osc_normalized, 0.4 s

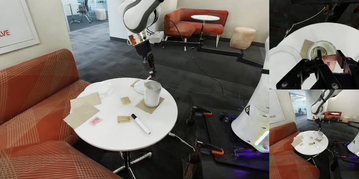R 420 -193 200, -44 6 -90, 8 100 3, 33. Camera 375 496 566, 17 -81 -57, -98 -21 1

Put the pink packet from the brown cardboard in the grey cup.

[0.010, 0.006, 0.003, -0.001, -0.001, 0.013, 1.00]
